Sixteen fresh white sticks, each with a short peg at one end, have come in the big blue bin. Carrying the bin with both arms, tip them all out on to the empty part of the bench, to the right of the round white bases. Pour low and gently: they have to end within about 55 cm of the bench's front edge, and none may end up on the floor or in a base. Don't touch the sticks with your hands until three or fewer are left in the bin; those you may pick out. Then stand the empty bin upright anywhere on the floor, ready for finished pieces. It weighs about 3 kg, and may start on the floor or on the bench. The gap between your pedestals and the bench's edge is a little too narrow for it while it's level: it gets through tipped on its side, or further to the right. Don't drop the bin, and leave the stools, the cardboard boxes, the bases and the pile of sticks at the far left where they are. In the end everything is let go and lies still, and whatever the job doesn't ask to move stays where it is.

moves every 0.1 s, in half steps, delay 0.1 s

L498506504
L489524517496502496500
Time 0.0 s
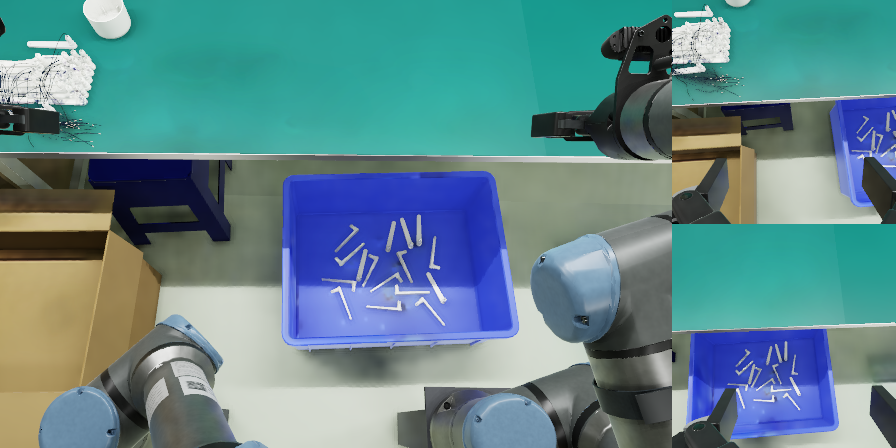C569 R582649341501587549600500498087 L402650343502588548600500496087

L477552537493504491500
L466582556489508485500
L461612568487510481500
L459640573486512477500
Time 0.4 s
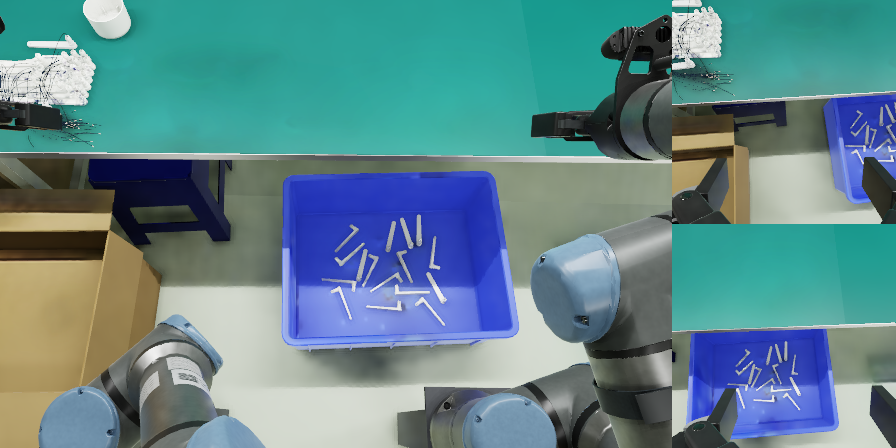C569 R582649341501587549600500498087 L397663352511590542599492492087

L463668572482512475500
L473692566480512473500
L486712557480512471500
L501728542480512469500
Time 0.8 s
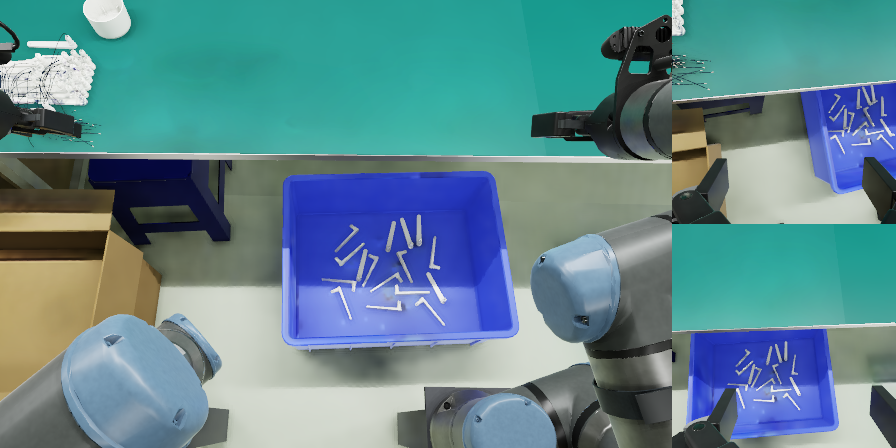C569 R582649341501587549600500498088 L392697364529591530596474487087

L518734523480512467500
L538734505480512465500
L553726486480510465500
L566714470482510467500
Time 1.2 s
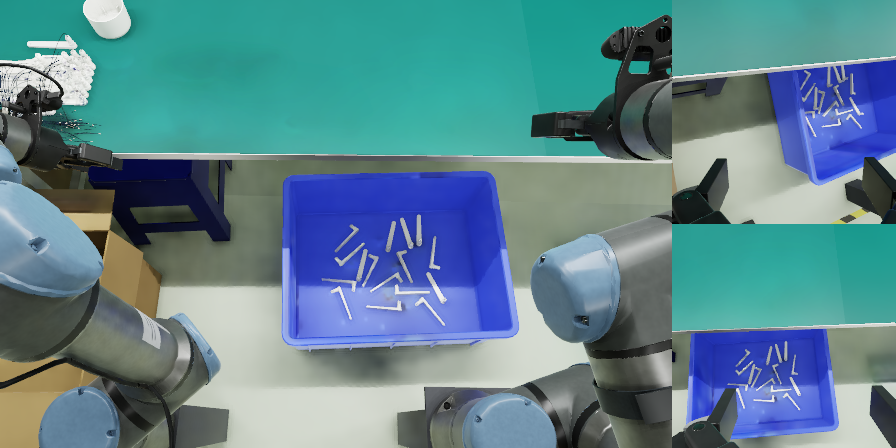C569 R582649341501587549600500498088 L397740366550585516586452485087

L575696455482508469500
L580674445484508471500
L580648439486506473500
L576622441490504477500
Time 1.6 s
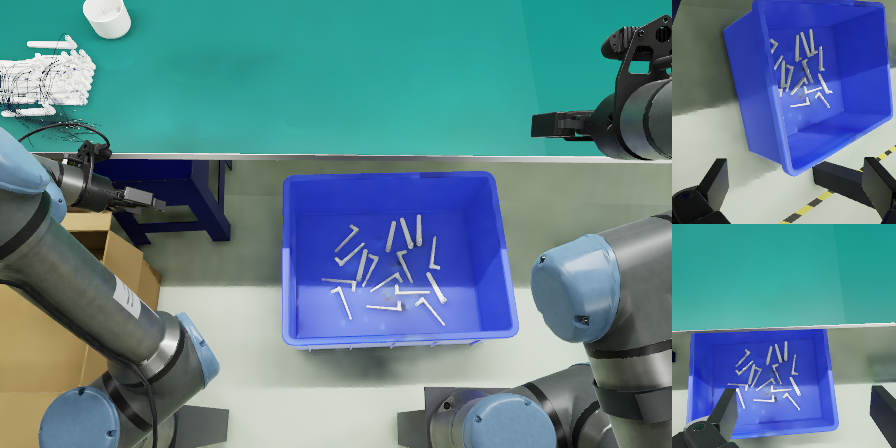C569 R582649341501587549600500498088 L409769359564577505576437486087

L566594448491502481500
L551568459493502485500
L532540474495502492500
L515516489
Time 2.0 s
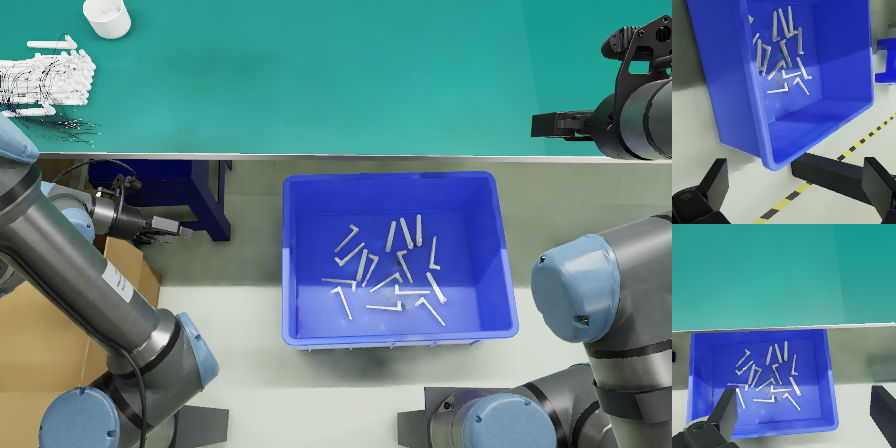C569 R582649341501587549600500498088 L421787349573568500568427489087

L504504498
hold
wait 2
L502508504
L509530515504502498500
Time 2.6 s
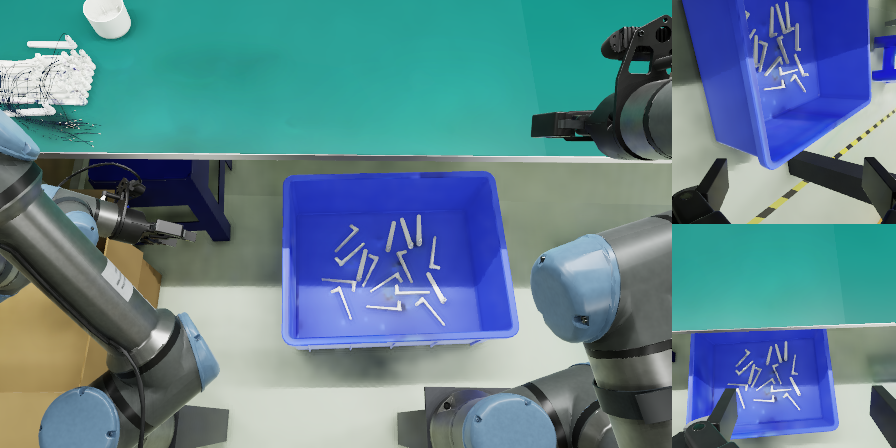C569 R582649341501587549600500498088 L421787349573568499568427489087

L522564530508504497500
L539598539512506495500
L557624540514508495500
L574644533517510493500
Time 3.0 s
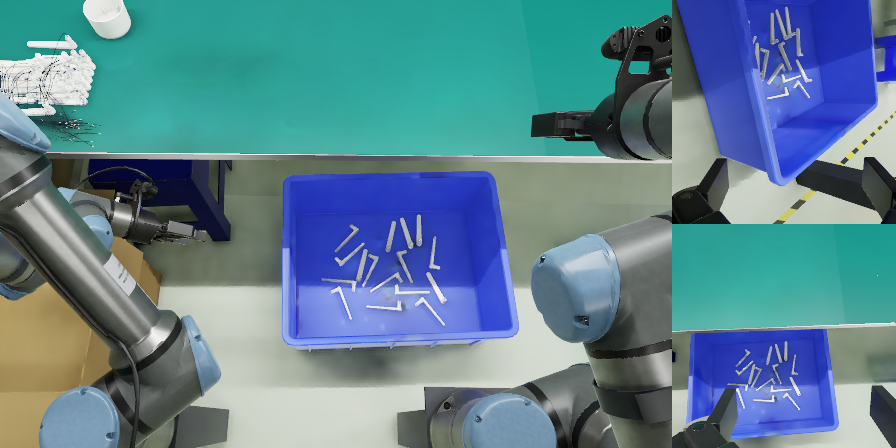C569 R582649341501587549600500498088 L426800354574567501566427483087

L589656520517512491500
L600662503517512491500
L607656485517510491500
L604640469515510491500
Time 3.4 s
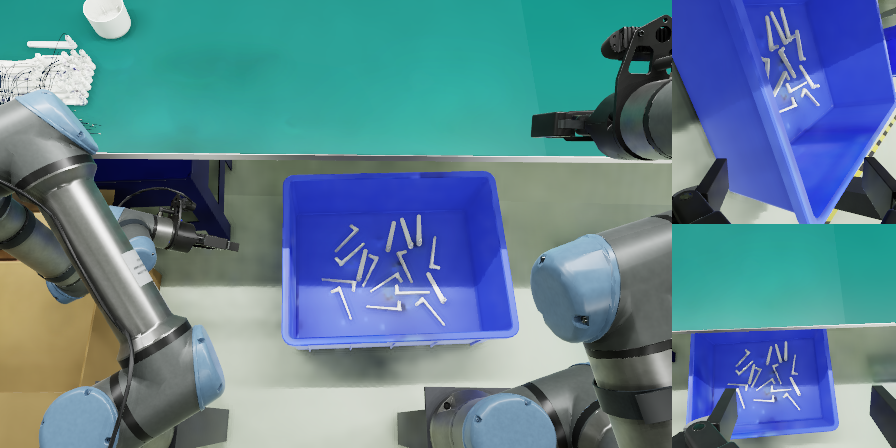C569 R582649341501587549600500498088 L445832357578562503560426469087

L593618460513508491500
L573590461508508495500
L548556471506504496500
L521524487
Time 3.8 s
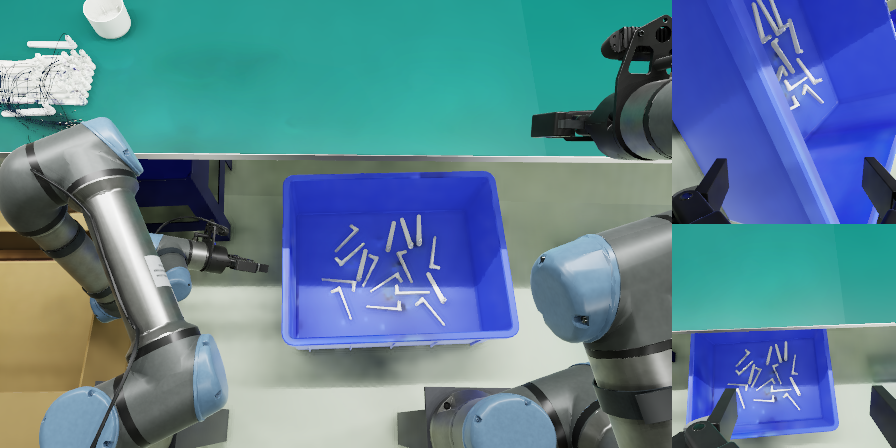C569 R582649341501587549600500498087 L458849351581559503556426463087

L506506498
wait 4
R502502504498502500500
R509512513496508502500
R522526526490518503500
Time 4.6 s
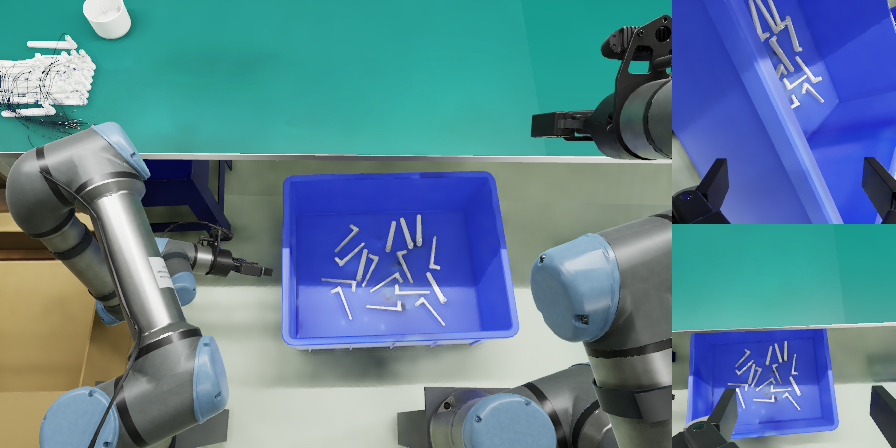C569 R583649342502588548600500497087 L460850350581559503555426462087

R535542540485528507500
R548558553479538509500
R566576561475546512500
R586596564473554514500
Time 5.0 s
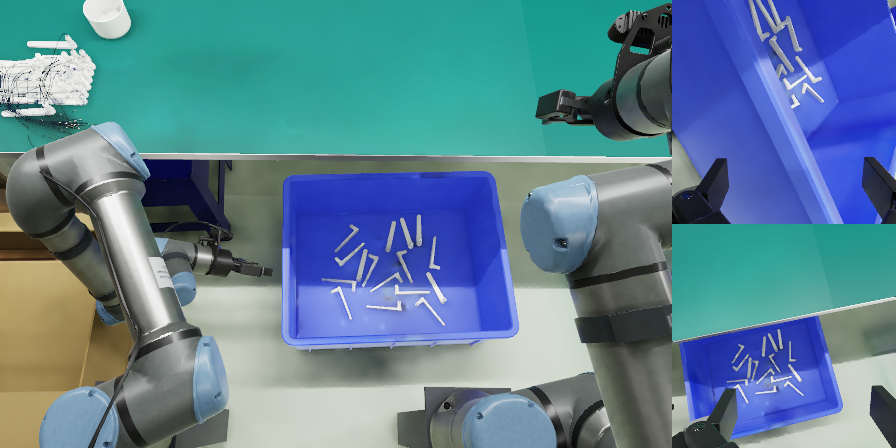C569 R591659351507593536597503475087 L460851350581559503555426462087

R608616562471562516500
R626636557467568516500
R645654544465574518500
R659674527465578520500
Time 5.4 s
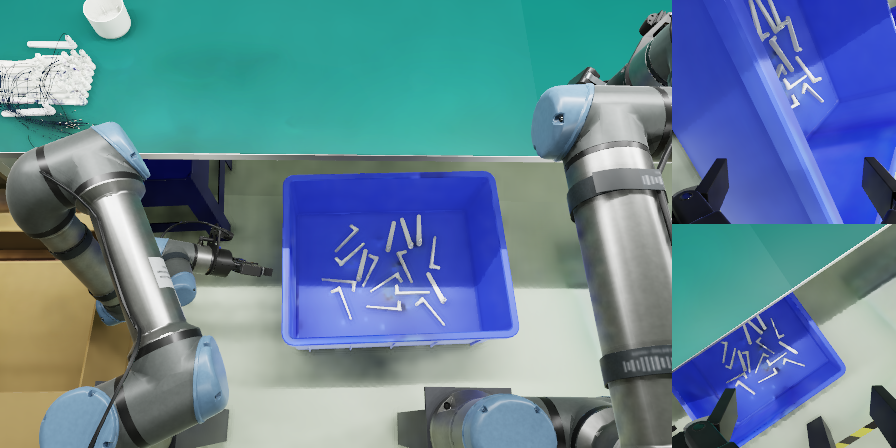C569 R610679360508598516581504441087 L460851350581559503555426462087

R670692504464582522500
R678708478464584522500
R676718450464584524500
R668726421464584524500
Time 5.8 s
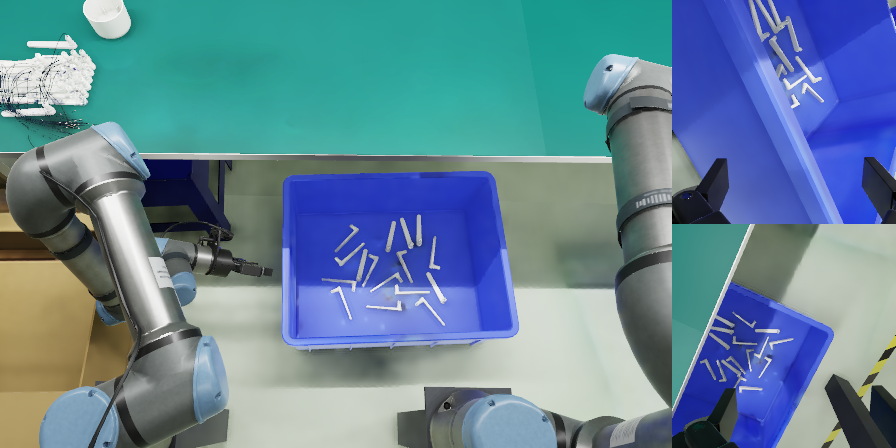C569 R645720358494599490535492406087 L460851350581559503555426462087

R653728396464584524500
R635726377466582522500
R612720363468578522500
R586708356470572522500
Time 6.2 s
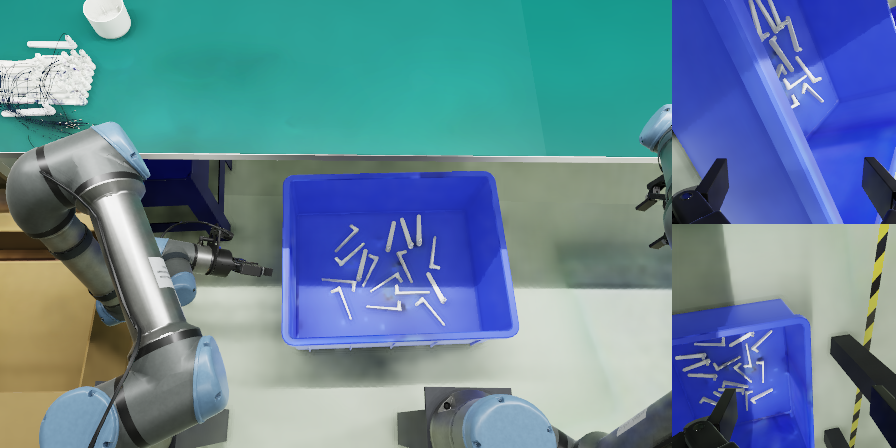C569 R671761337470593478486473405087 L460851350581559503555426462087

R562690356472564522500
R541668364475558520500
R524644379479550517500
R511616401483540513500
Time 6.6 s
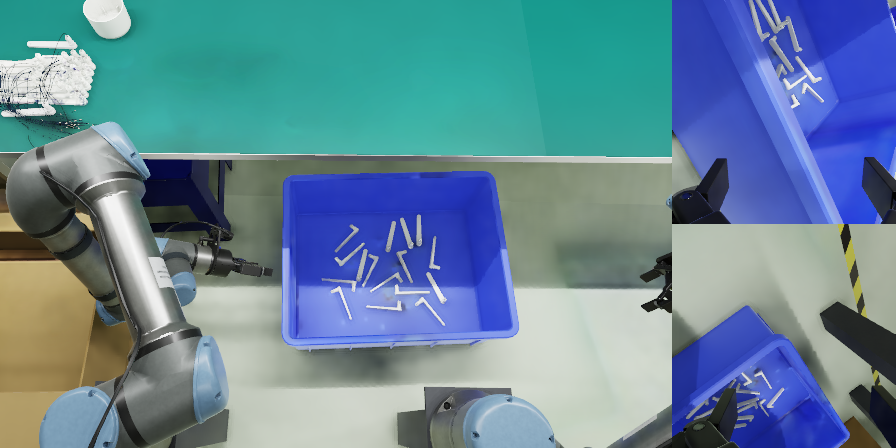C569 R680793312450584478457454422087 L460851350581559503555426462087

R503586426487528511500
R499552456493518508500
R499524480498508504500
R498506494
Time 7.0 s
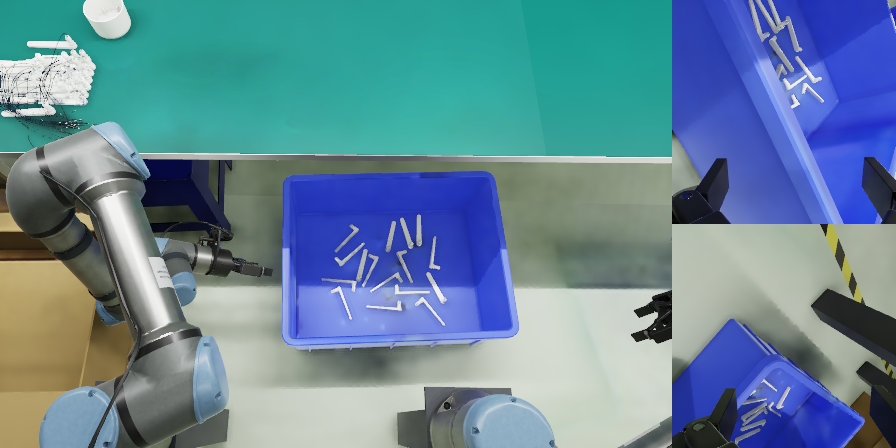C569 R680804302444580481450448431087 L460851350581559503555426462087

R498504498
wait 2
R495512516500502502500
R482540559499506510500
R458580619497514520500
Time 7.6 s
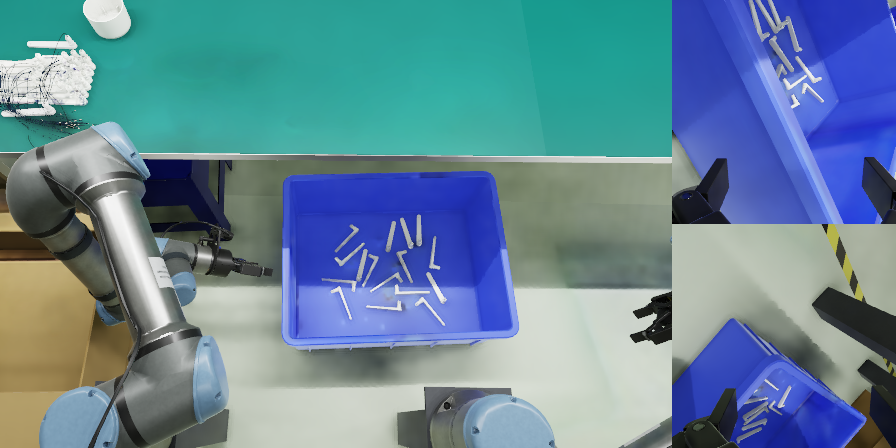C569 R679807305442579482449447432087 L460851350581559503555426462087

R428618668494520528500
R399644690490524533500
R375656688488524535500
R360654669484524535500
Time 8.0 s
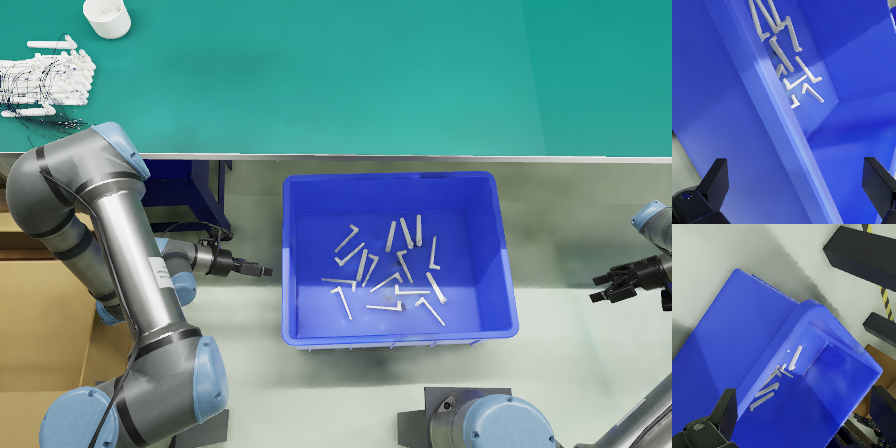C569 R663831337425565487452434442087 L460851350581559503555426462087

R360638639482522533500
R381610602482518527500
R420572559489512517500
R462532523495506508500
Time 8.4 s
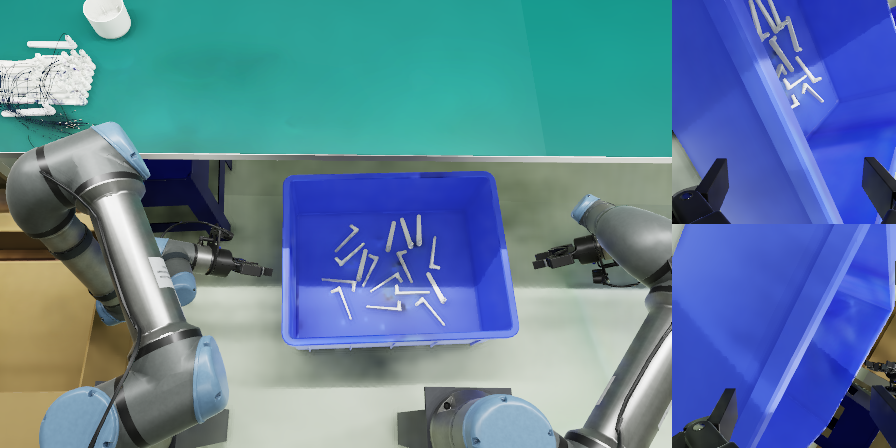C569 R641852358414550491459421455087 L460851350581559503555426462087

R490508505
hold
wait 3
R492508497500500504500 L504510498500500494500
R488518495497500510500 L510520499501500490500
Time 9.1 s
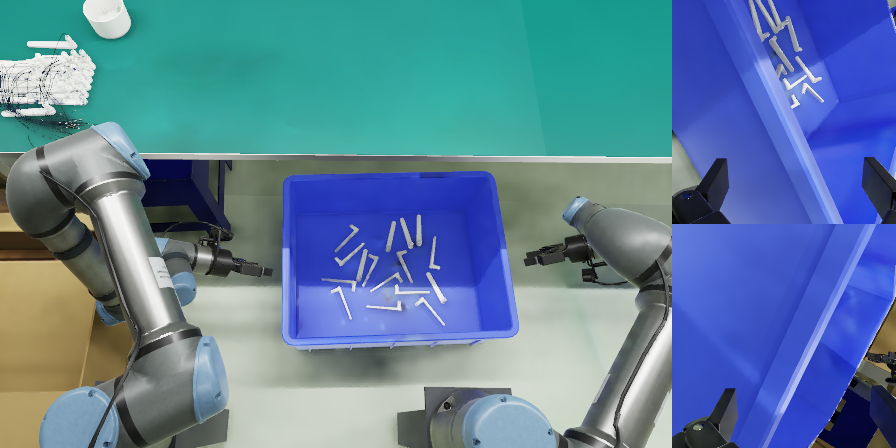C569 R640853358413549492459420455087 L460851350581558503555426462087

R485524491497500514500 L512528499501500486500
R486522493499500512500 L512524499499500488500
R485518491499500512500 L512522499499500486500
R484516493499500512500 L514520499501500486500
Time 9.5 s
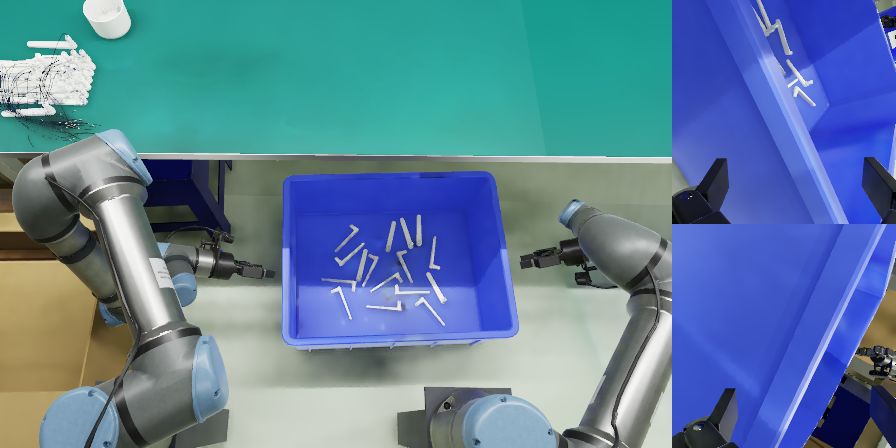C569 R637857357410542491466417456087 L462855349586551503548421462087

R484514493499500514500 L516520499501500486500
R484512495499500512500 L514516499501500488500
R490508497499500508500 L510510501500500494500
R490508497500500506500 L510508501500500494500
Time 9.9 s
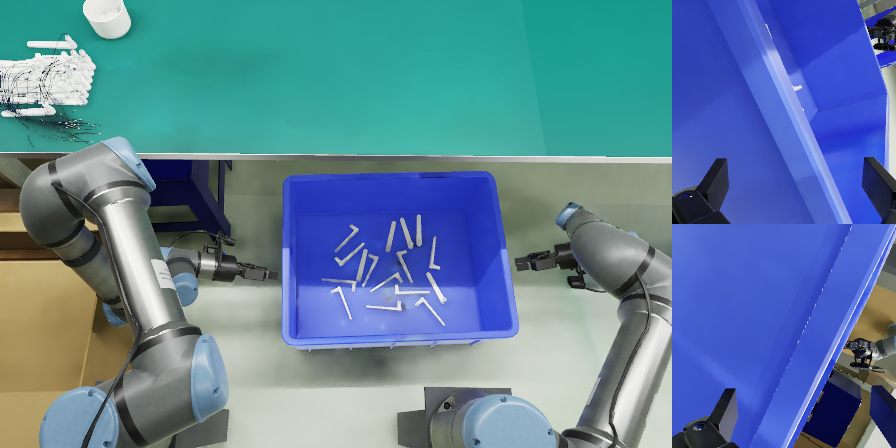C569 R634859356407535491472414457087 L465859349590544503542418461087

R488506497499500508500 L512506501500500494500
R484506497499500508500 L514508499501500490500
R486506497499500508500 L514506499501500492500
R488506497500500506500 L512506499501500492500
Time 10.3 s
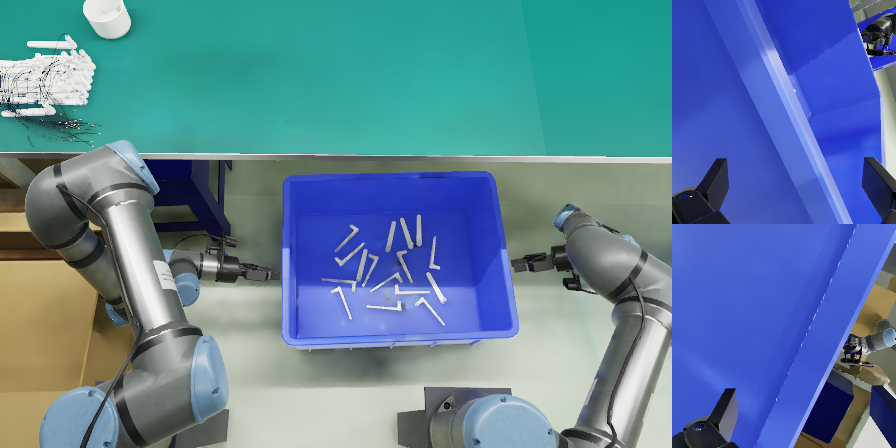C569 R632860355405530491476413457087 L467860349592540504538416461087

R488506497500500506500 L510506499500500494500
R492502499 L506504500
R492502499500500504500 L508502501500500496500
R492500499 L508500501
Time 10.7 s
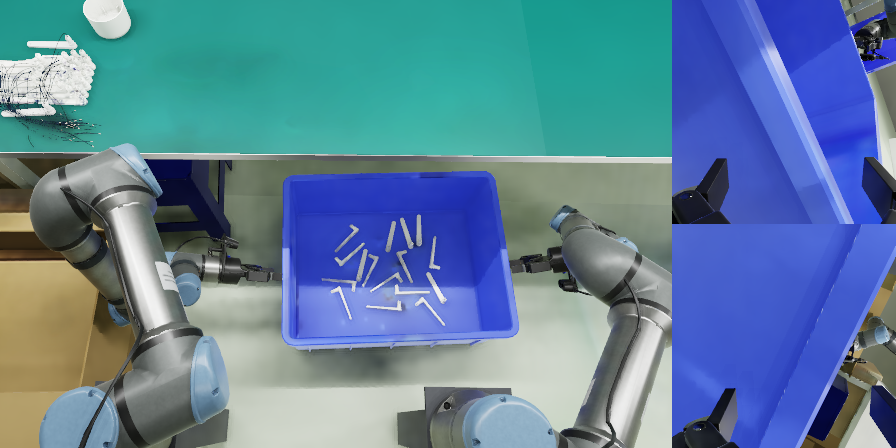C569 R631861355404528491479412457087 L469861349593538504536415461087

R490502499 L508502501
R492500499500500502500 L508502499
R496498504 L508502501
R496498502 L506500500498500498500
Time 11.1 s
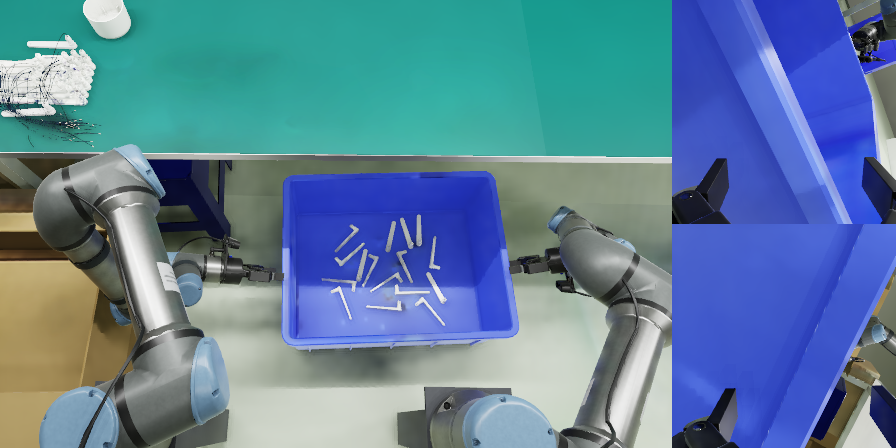C569 R629861355404526491480412457087 L470861349593537504535415460087

R494502500 L504500500
R494500500500500502500 L504500500
R494498502 L506502500
R494500500 L506502500500500498500
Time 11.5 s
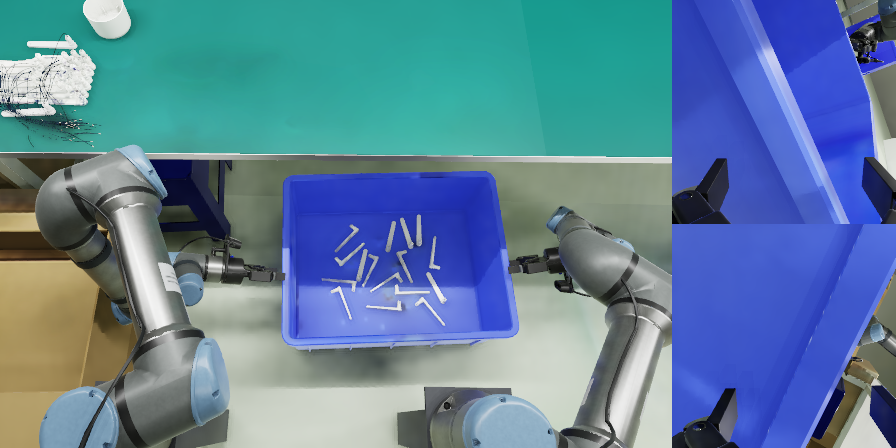C569 R628861355404525491481412457087 L471861349593536503534414461087

R494502500 L506500500
R496500502500500502500 L506500500
R494498502 L506500500
R494500500 L506502500500500498500
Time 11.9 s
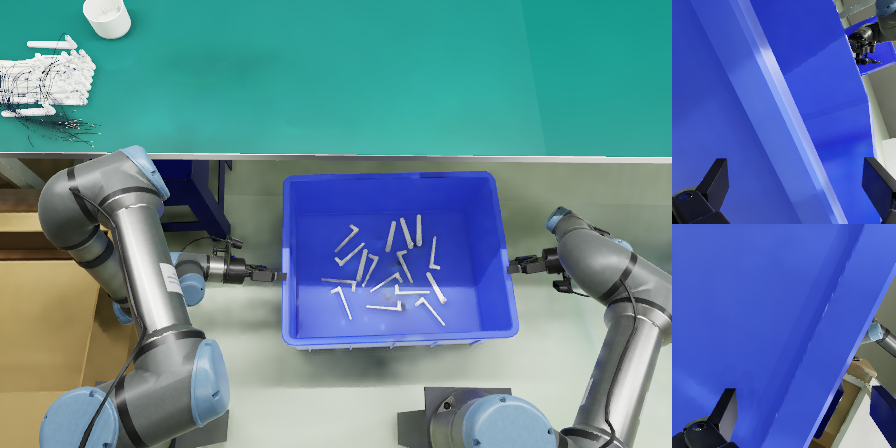C569 R627862355403524491482411457087 L472861349594535503534414461087

R494500500 L506500500
hold
R500496502500500500463 L502500498500500500465
R502496504500500500463 L500500498500500500465
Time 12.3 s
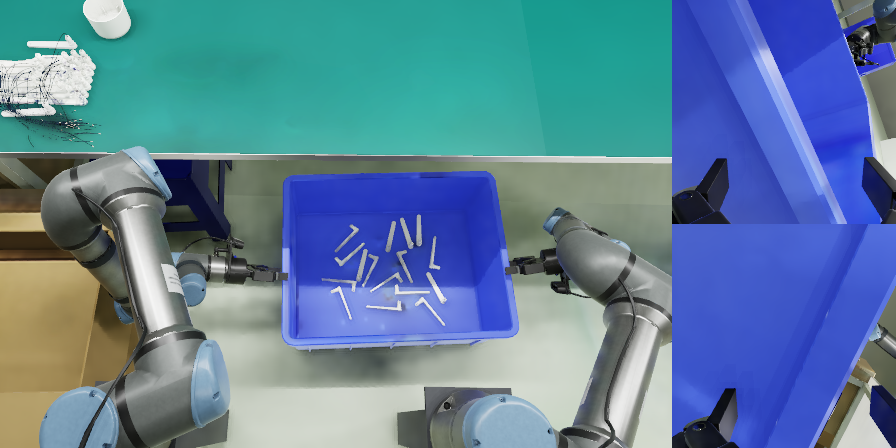C569 R626862354403524491482411457087 L473861350594534503533414461087

R502496504500500500464 L500500498500500500466
R502498502500500500479 L500500500500500500482
R502504498500500500494
hold
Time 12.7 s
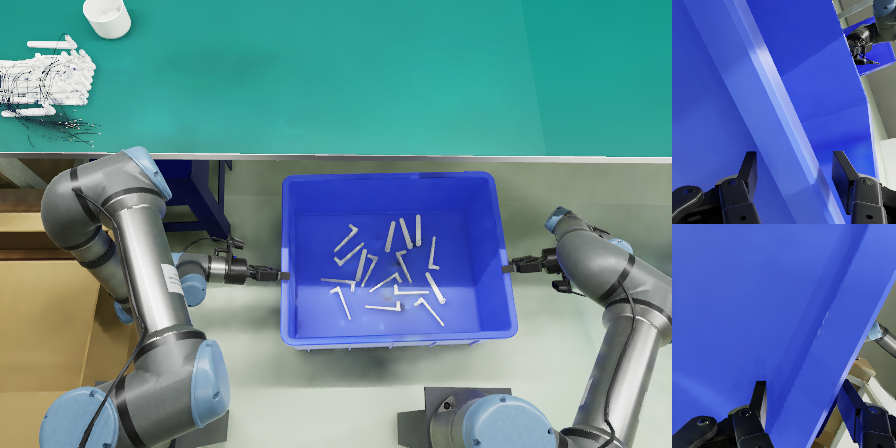C569 R627862355403524491482411457051 L473861349594534503533414461053

hold
hold
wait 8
R500498500508498503500 L502498500508502499500
R500496500516496503500 L504496500516506499500
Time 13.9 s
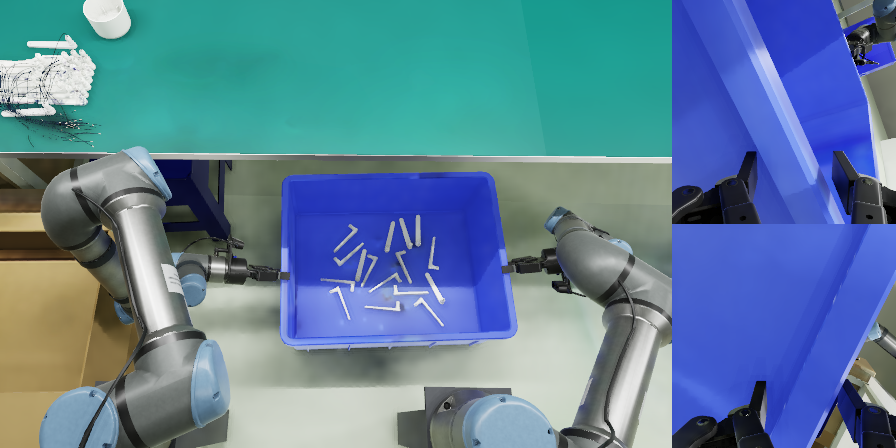C569 R627862355403524491482412457051 L473861349594534503533414460053

R502492500520496501500 L504492500520508499500
R502490502518496501500 L502490498518506501500
R502476500518496501500 L500478498516504501500
R502466500518496501500 L500466498518504501500
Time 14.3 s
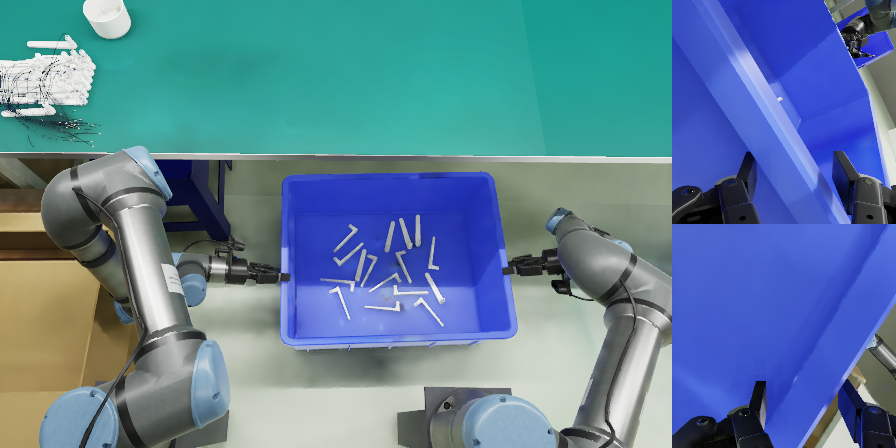C569 R627861354403524491485417446051 L473860349594534503531420449053

R501450490520498501500 L499450492520502499500
R503442490524500500500 L499444484524502500500
R502438476526500502500 L500440474526500500500
R502440468530500500500 L500444470530502502500
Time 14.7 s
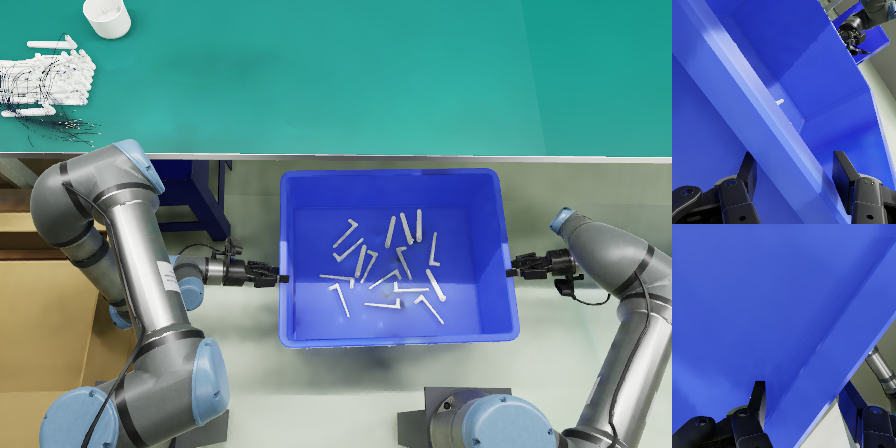C569 R627852351403524493486425435052 L473851346594534507530428438053

R502454468524500502500 L500458470524502502500
R502468472516502499500 L500472478516502499500
R501480478510502501500 L499482482510502499500
R502478476512502499500 L499480482510502499500
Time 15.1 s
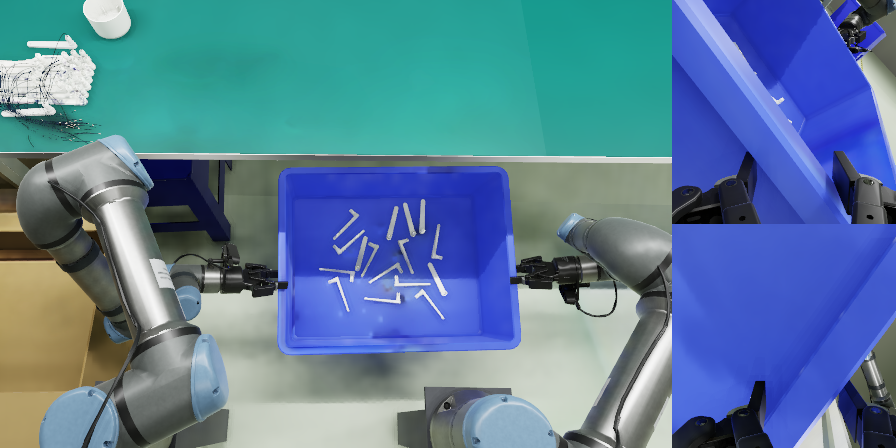C569 R627846344403524497486433427052 L473845341594533510530436429053

R501480480512502501500 L499482482510502501500
R501482478510502499500 L499484482510500501500
R501484478510502501500 L499486480510502501500
R504482476512502499500 L499486480510502499500
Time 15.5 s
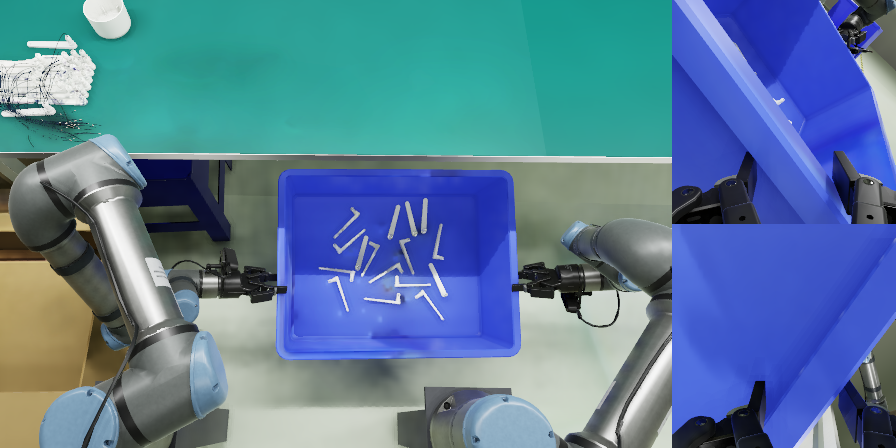C569 R626844339403524499485438423052 L473843337594533511530441425053

R504482476512502501500 L500486478510502499500
R503482478510500499500 L499486480510500501500
R503484478510500499500 L500486478510500501500
R504484476512500499500 L501488478510502501500
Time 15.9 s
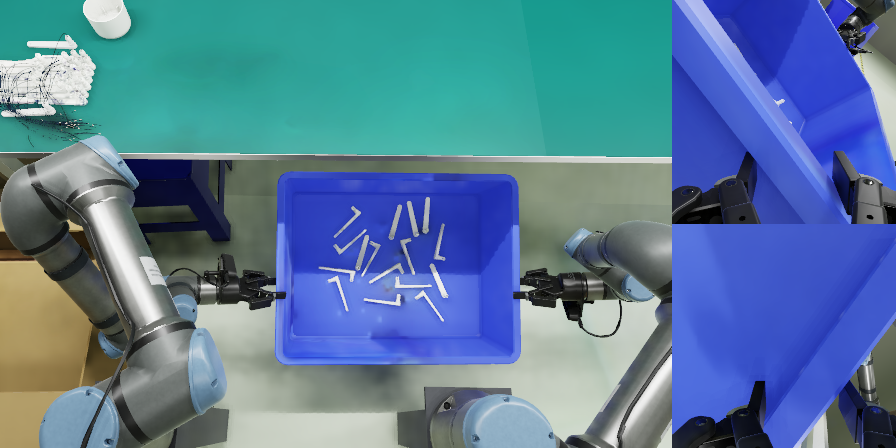C569 R626842334403524501485443420052 L472841333594533512529445422053

R504486474512502501500 L500488476512502499500
R504486474512502499500 L502488476512502499500
R504486476510502499500 L500490476510500499500
R507484478512500499472 L504490476510502499471
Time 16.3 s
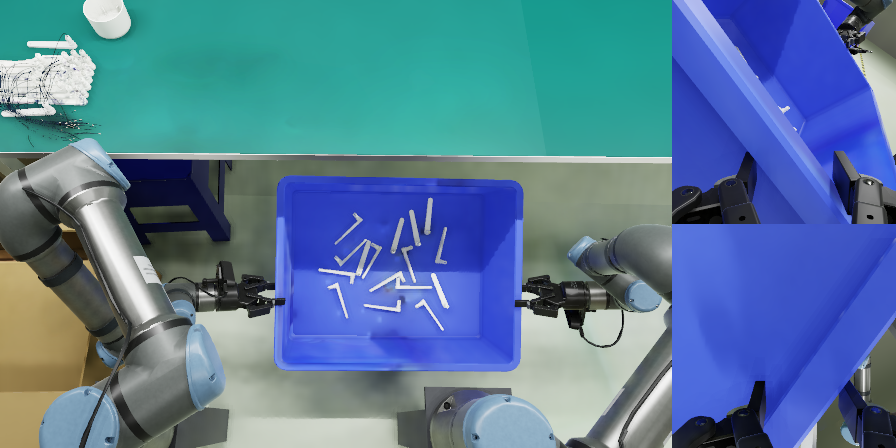C569 R626840328403524504484448416052 L472839329594531513528451417053

R511484479514498501472 L508490474510502497471
R514484477514498501472 L510488475512504497471
R514486475514500501490 L510488473512502497490
R512486477512500501490 L510488475512502497490
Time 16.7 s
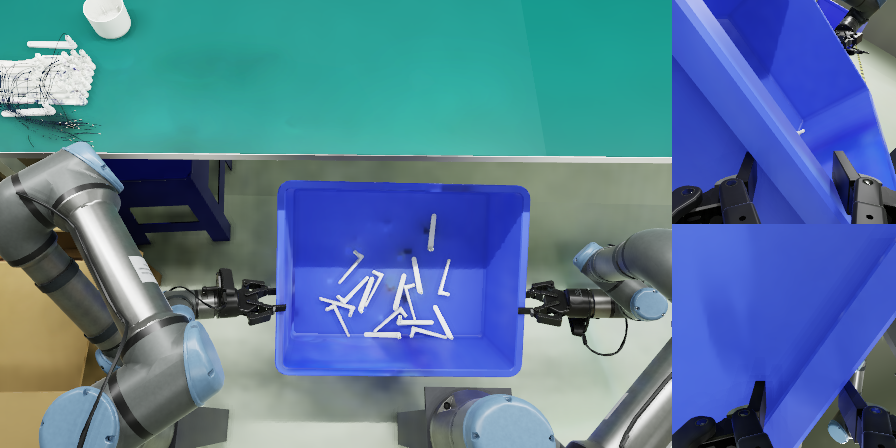C569 R627839324403523505485454413052 L473837325595529514526456414053

R517486479512498501490 L514490475510502495490
R521486481510496501490 L516490477510504495490
R524488478510496501490 L518490475511506493490
R524488478512496501490 L518490477511506493490
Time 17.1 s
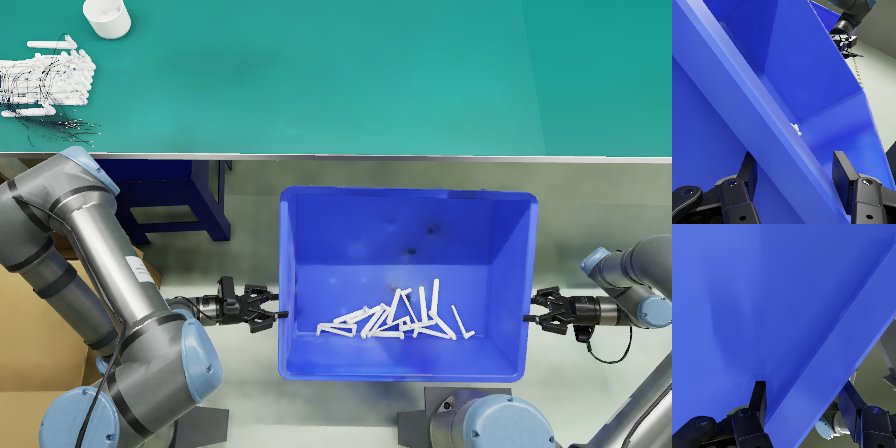C569 R630837318402521505487460409051 L476836321596525513523462410053

R521488479512498501490 L516492477510504495490
R523490482510496501490 L517492479508504495490
R523492484508496503490 L519492481508504495490
R525492486508496503490 L519494483509506493490
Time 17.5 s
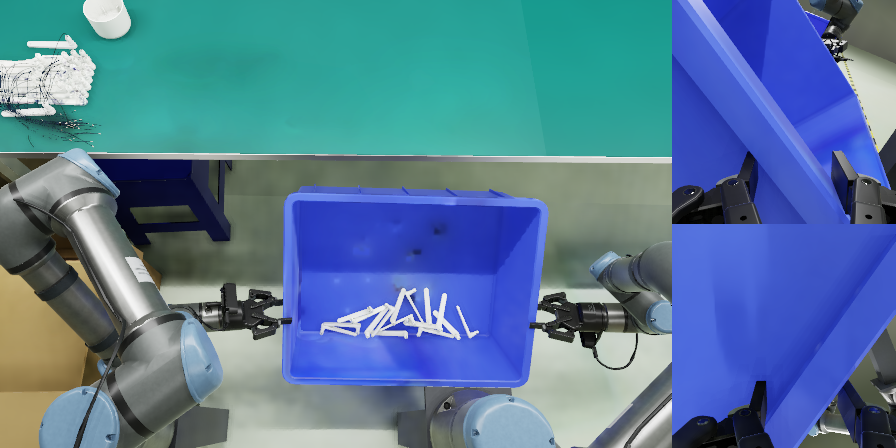C569 R633836315402520504489465407050 L478834317597521512519465408051

R521494485508496503490 L517496485508504495490
R519496485508496501490 L515496485508504495490
R519496489508496501490 L513496487506504496490
R515496491506498500490 L511496491504504496490
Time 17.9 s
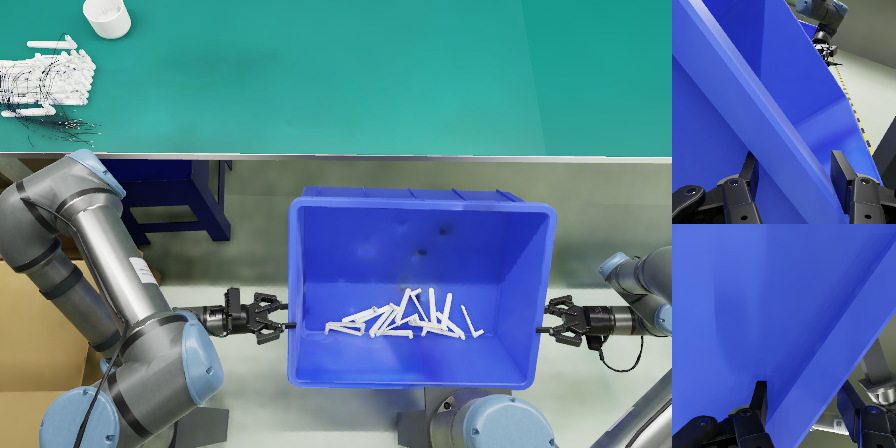C569 R637835311402519502492470405050 L482834314598517510514470406050

R515496493 L511498493504502496490
R513496493504498500490 L510498495504502496490
R515498493 L511498493506502496490
R512498495504496500490 L508498495504504496490
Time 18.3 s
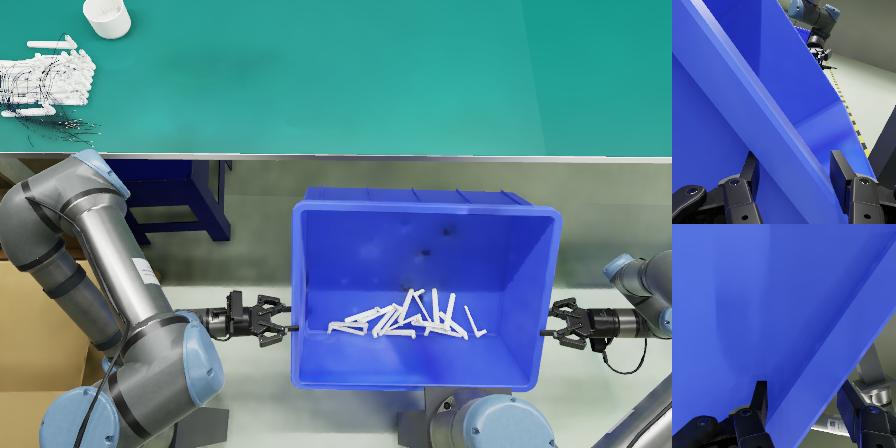C569 R639835310402518502493472404050 L484833312599514508512471405049

R512498495 L508498495
R510496497504498500490 L506500494504502498490
R510498495 L506498496
R510498497504498500490 L506498496504502498490
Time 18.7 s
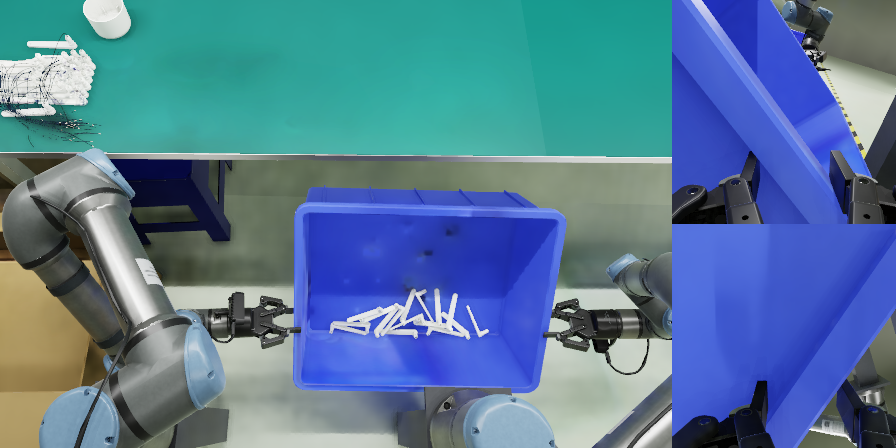C569 R640835309402518501495473404049 L485833311599513507510473404049

R510498497 L506498496
R508496499 L504498496
R506498496 L504498498502500498490
R508498499502498500490 L504498498
